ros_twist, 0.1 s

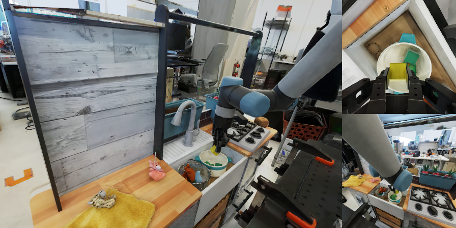R 646 -117 20, 0 0 -100, -83 56 0, 27. Camera 327 458 429, 68 -61 -40, -64 -77 9

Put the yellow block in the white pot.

twist: {linear: {x: -0.002, y: -0.006, z: -0.047}, angular: {x: 0.00, y: 0.00, z: 0.00}}
gripper: {position: 0.000}
